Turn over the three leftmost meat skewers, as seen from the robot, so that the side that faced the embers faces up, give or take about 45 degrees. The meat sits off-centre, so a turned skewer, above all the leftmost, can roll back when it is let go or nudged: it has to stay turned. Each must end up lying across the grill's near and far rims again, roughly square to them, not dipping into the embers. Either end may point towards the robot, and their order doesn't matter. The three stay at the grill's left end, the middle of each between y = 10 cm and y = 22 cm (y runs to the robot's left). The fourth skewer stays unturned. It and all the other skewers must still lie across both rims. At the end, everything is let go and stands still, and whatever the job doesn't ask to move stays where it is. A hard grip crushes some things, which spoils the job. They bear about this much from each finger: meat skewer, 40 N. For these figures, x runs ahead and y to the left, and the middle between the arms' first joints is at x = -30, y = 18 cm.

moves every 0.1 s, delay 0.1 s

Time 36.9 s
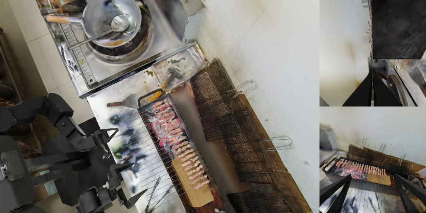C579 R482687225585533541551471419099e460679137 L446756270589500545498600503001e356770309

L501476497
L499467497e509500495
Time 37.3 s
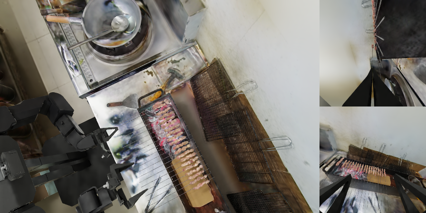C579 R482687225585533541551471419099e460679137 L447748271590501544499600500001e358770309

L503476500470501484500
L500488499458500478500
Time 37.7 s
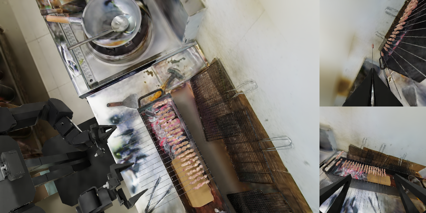C579 R482687225585533541551471419099e460679137 L448738271591496541528581448001e353775300

L501512499457499484500e491511466
L503506496458500481500
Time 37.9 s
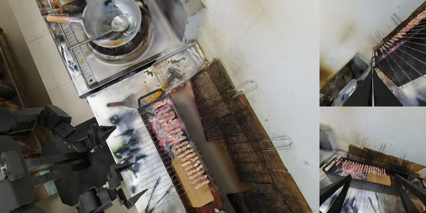C579 R482687225585533541551471419099e460679137 L447739272590497543535562430001e351777294

L501509496455500482500
L500512495456501483500
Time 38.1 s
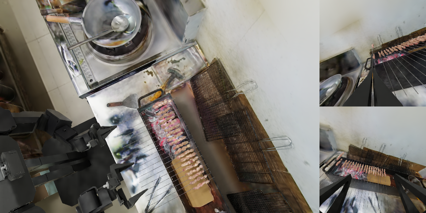C579 R482687225585533541551471419099e460679137 L448739272590496542542529414001e350779288

L500507497457500482500e505502480
L499504497456499481500e508500486
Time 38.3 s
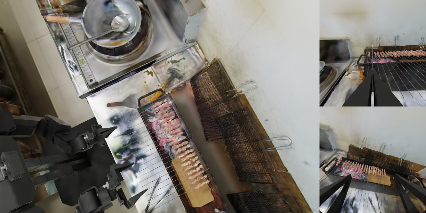C579 R482687225585533541551471419099e460679137 L448741272590499543543492410001e350780282

L499496492459501479500
L498488494457500477500
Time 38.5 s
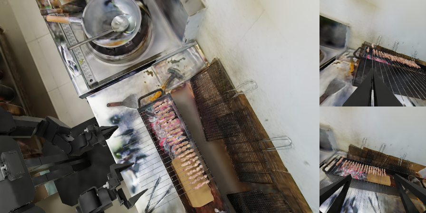C579 R482687225585533541551471419099e460679137 L449744271590501543540459418001e350780279

L494490500455498478500
L492499503454498480500e476502456
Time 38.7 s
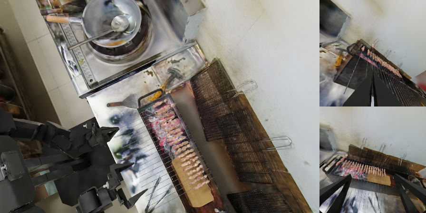C579 R482687225585533541551471419099e460679137 L450742269591499541526423441001e347781269

Re500500500 L493498506473497488500e490500486
L494495508477497488500
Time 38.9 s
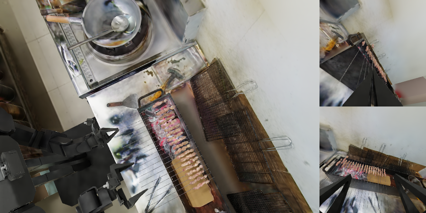C579 R482687225585533541551471419099e460679137 L449743269591501542520410460001e344781263

Re500500500 L498493502481499489500e493500490
Re500500500 L494502504493496499500e498500501
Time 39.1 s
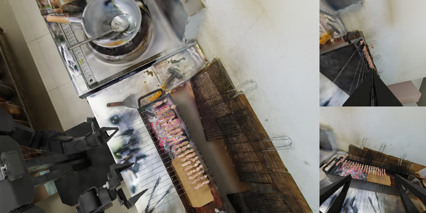C579 R482687225585533541551471419099e460679137 L449742271590500544511403478001e343781262

Re500500500 L498498498e502501515
L498495500483501489500
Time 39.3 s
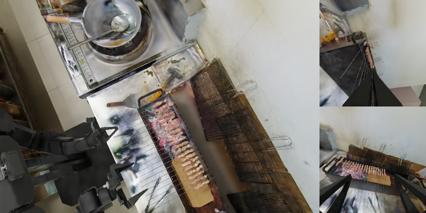C579 R482687225585533541551471419099e460679137 L449743270590501544512403479001e343781261

L498496500482501489500
L494505505494496500500e493499490
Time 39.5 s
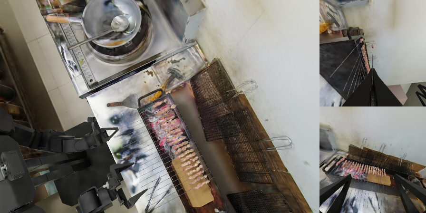C579 R482687225585533541551471419099e460679137 L449741270591498542502400493001e342781261

L498502499e499500501
L500498497
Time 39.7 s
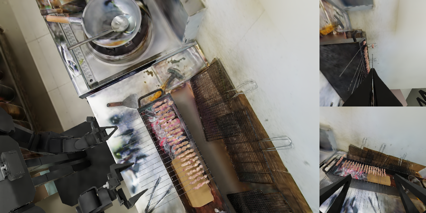C579 R482687225585533541551471419099e460679137 L448742271590500545504400494001e341781259

L500497497
L500497497
